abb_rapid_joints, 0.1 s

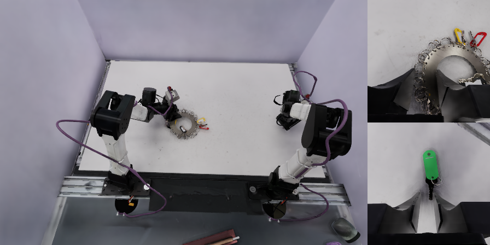R joints -13 98 48 -14 26 42, 323 -429 19, 29 -51 -81, -87 -49 0, 26. L joints -13 111 45 29 47 23, 375 104 34, 37 -83 -42, -89 -44 9, 43. Camera -186 41 880, 51 3 -86, 3 -100 -2
T_ROB_R: MoveAbsJ [-12.6,98.1,47.9,-13.8,26.4,41.8], vmax, fine, tool0;
T_ROB_R: g_MoveTo 25.7;
T_ROB_L: MoveAbsJ [-13.0,111.2,45.0,29.1,47.2,23.1], vmax, fine, tool0;
T_ROB_L: g_MoveTo 42.6;

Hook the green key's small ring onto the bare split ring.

T_ROB_R: MoveAbsJ [-12.2,98.1,45.9,-11.9,28.4,42.3], vmax, fine, tool0;
T_ROB_R: g_MoveTo 25.0;
T_ROB_L: MoveAbsJ [-13.1,111.3,45.0,28.7,46.4,23.2], vmax, fine, tool0;
T_ROB_L: g_MoveTo 32.0;
